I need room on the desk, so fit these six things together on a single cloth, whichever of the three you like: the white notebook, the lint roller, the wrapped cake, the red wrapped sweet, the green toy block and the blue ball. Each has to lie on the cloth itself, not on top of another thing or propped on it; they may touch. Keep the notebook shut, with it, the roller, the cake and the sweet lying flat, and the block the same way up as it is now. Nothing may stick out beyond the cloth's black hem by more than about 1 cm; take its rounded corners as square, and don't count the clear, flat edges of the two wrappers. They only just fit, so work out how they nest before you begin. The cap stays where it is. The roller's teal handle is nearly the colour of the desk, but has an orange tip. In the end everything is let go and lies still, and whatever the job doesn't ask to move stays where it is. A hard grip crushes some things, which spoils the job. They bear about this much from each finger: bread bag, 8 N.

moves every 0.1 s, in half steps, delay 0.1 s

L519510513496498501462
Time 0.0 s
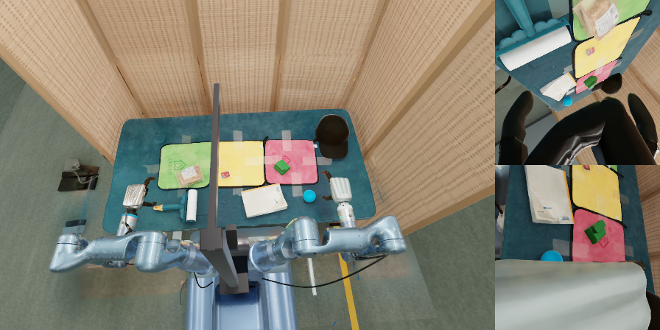C560 R585760372450574545499448585096e607694298 L397763366571560538497449586095e368697292

L539520524490494501462
L565530539485492497485
L575538546483492499500
L586540550482492497500
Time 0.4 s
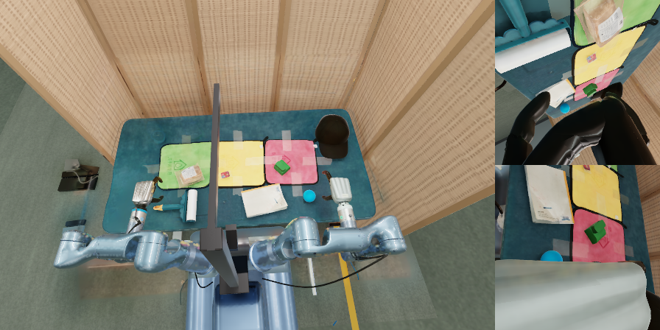C560 R585760372450574545499448585096e607694298 L405768372567565536494456590057e369701297

L587540552482490497500
L589540550480488496500
L589542550480488496500
L587540552480488496500
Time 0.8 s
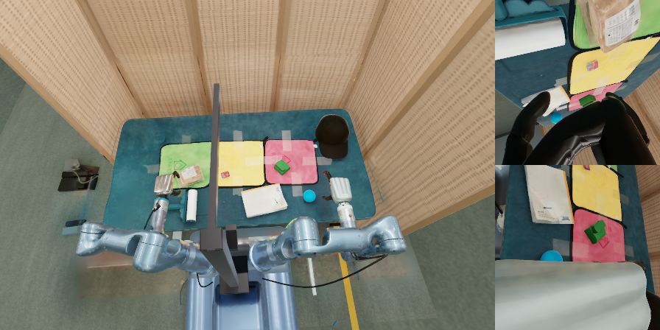C560 R585760372450574545499448585096e607694298 L421777382563570532488468594057e375714308

L586540553482490497500
L586540553480490499500
L586540553480488499500
L587540552482488500500
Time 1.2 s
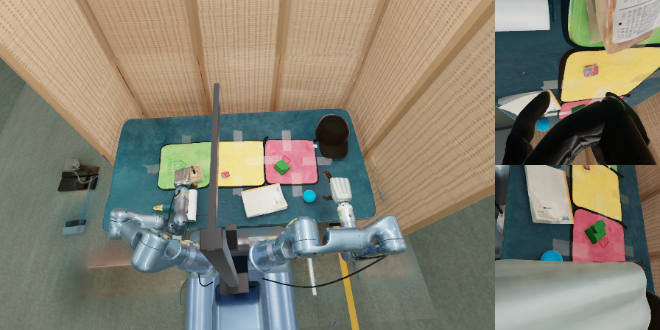C560 R585760372450574545499448585096e607694298 L438785393561575527481481596057e389726323

L586542550482488500500
L586540550482488500500
L584540551482490500500
L582538546483492499500
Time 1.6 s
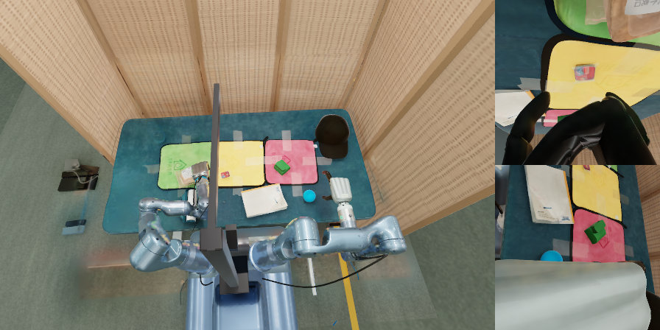C560 R585760372450574545499448585096e607694298 L454794403558579522472494596057e410732336

L574534539483492499500
L557526530487494501500e584474536
L545520522490496501500e567470529
L522510513
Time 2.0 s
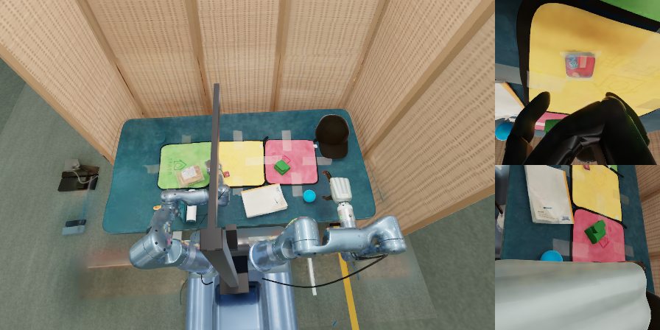C560 R585760372450574545499448585096e607694298 L467800411557581517467504594057e428731342

L510502502
L502502499
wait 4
L502524499500496500500
L501548502500492500500
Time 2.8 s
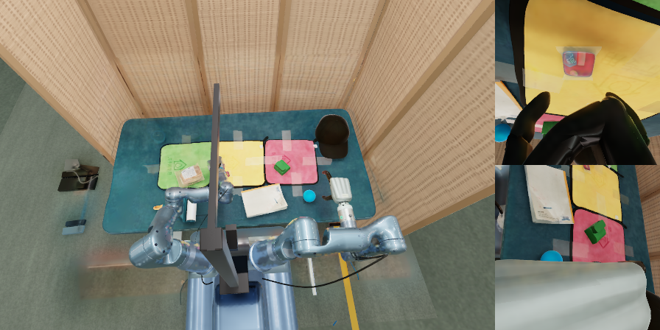C560 R585760372450574545499448585096e607694298 L469802412556581516466505594057e432729343

L504548499
L503534500e518498500
L501524502e512490505
L498520501
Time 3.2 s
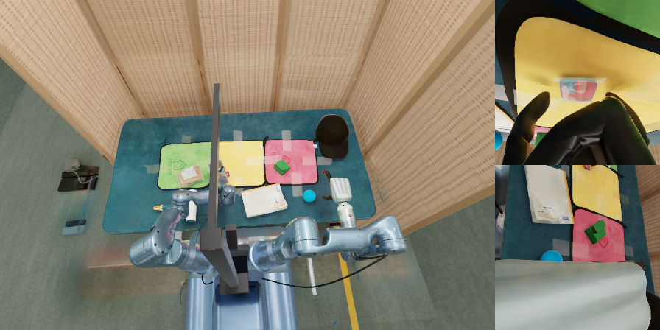C560 R585760372450574545499448585096e607694298 L469810412556581518463505593057e437731342

L500508503500502500461
L500506497499502498461
L500502497500500500484
L500502500500500500488
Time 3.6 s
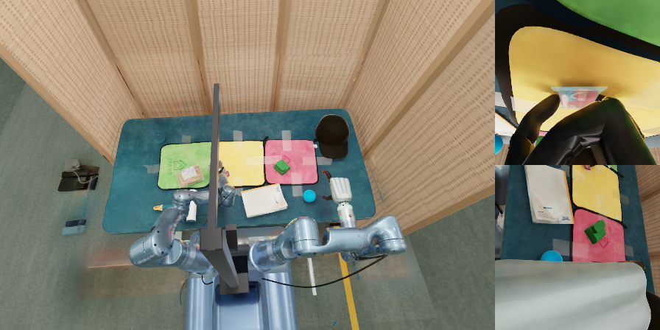C560 R585760372450574545499448585096e607694298 L469812412556581517464505593035e438731342

L500502500500500500488
L500502500500500500488
L500490500
L500478500
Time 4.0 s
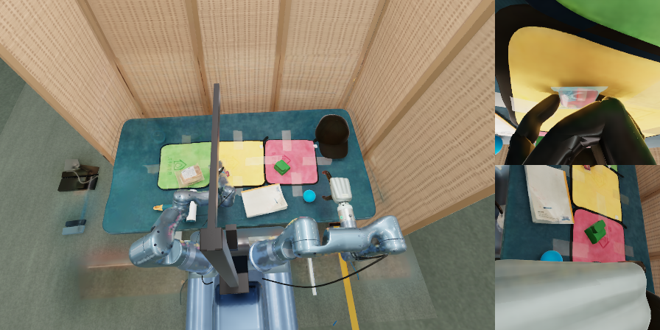C560 R585760372450574545499448585096e607694298 L469812412556581517464505593035e438730342

L497466503
L494462505e490466525
L495476504e496472520
L495490504
